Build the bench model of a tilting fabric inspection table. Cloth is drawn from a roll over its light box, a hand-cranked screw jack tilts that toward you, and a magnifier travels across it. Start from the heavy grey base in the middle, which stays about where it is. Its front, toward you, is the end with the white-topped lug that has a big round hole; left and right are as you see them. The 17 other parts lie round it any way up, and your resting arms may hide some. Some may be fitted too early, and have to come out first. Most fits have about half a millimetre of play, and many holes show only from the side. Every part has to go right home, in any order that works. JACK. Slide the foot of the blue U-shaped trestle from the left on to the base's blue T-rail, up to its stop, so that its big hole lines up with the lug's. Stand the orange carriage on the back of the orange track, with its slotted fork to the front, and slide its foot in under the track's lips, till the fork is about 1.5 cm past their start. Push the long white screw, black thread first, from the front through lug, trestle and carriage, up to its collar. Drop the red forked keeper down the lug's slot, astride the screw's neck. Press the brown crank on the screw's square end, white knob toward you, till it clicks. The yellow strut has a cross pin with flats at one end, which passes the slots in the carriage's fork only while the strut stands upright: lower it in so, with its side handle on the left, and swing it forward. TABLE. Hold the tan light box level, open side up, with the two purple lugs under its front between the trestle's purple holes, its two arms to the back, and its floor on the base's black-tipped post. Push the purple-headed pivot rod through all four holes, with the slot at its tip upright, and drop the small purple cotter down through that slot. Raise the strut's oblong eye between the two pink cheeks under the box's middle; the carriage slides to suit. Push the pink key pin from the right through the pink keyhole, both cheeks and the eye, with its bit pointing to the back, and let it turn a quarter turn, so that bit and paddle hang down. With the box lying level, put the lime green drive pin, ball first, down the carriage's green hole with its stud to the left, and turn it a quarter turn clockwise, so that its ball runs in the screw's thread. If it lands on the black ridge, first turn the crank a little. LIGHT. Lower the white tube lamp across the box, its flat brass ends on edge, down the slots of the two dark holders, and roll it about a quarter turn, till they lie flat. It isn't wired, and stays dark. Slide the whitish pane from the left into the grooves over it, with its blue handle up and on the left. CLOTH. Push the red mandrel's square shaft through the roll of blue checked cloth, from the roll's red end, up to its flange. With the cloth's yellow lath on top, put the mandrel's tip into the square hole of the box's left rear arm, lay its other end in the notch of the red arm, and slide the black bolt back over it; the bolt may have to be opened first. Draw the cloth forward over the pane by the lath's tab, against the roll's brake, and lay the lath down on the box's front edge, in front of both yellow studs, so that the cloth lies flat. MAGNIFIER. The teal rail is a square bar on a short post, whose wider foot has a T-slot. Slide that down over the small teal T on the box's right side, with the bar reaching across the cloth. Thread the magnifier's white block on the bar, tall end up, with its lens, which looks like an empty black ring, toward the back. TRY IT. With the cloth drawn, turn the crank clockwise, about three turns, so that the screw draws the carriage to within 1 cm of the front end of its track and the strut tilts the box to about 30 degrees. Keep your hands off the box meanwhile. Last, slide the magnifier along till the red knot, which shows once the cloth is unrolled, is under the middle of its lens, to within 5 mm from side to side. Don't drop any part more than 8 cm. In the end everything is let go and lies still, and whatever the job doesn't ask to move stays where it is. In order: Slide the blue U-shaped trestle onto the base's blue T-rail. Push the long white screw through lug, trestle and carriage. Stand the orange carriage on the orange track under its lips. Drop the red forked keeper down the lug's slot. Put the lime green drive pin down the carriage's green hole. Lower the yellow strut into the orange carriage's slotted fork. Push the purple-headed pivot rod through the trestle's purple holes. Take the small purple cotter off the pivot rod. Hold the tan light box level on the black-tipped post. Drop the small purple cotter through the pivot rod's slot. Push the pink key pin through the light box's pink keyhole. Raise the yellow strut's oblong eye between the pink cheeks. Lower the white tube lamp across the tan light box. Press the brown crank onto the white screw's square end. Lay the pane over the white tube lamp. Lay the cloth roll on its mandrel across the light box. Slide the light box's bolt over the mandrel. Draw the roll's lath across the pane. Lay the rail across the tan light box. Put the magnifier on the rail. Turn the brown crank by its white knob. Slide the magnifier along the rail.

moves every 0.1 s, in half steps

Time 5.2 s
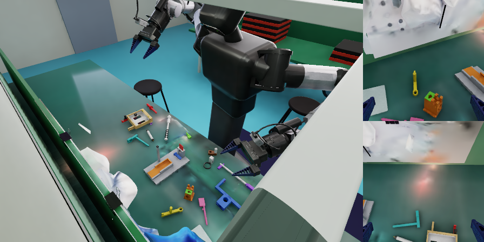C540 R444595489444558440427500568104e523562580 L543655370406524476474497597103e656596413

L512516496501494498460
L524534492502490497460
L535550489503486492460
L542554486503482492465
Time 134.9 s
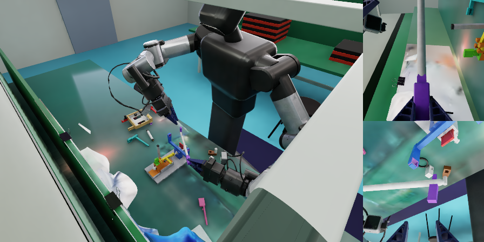C540 R495648422546588489502511599030e466595493 L506664382417500556500600500016e613635380

R492502505518468505500
R498508503512478503500
R502512501506490502500e509478475
R501512503504492500500e504478486
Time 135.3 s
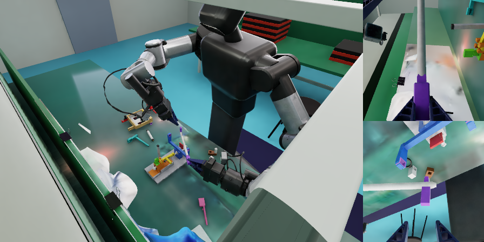C540 R496649423546589502487504599030e470591483 L506664382417500556500600500016e613635380

R498510503505494503500
R503510502504494500500
R503510502503494499500
R501510503503494502500e505486489
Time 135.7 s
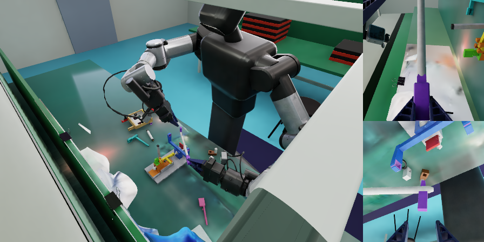C540 R496651423545589507483501599030e471590480 L506664382417500556500600500016e613635380

R501508503e503480492
hold
hold
hold
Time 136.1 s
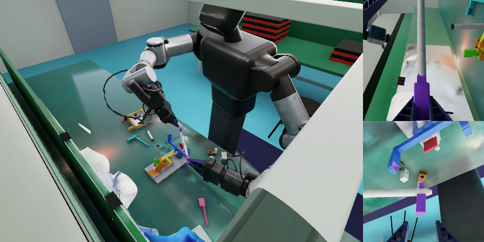C540 R496652424544589508482500598030e471588480 L506664382417500556500600500016e613635380

hold
R506510499502500501500
R512520500505500503500
R513524501504500505500
R507516500
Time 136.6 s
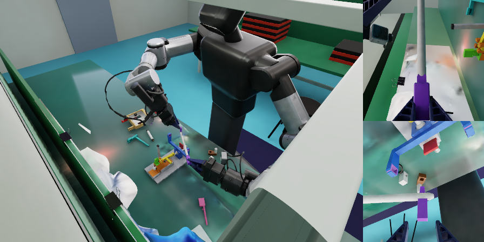C540 R498655423542590509482498598030e472589479 L506664382417500556500600500016e613635380

R506512502
R506514502e500492500
R507514504e501490498
R500512504
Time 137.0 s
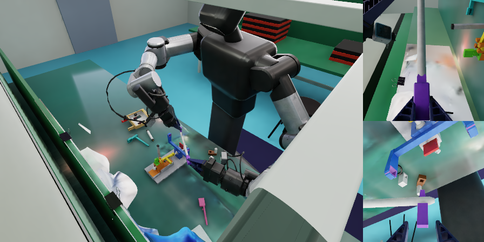C540 R499658424542590509482498598030e472588479 L506664382417500556500600500016e613635380

R503510502
R506512502
R506512502
R503508502
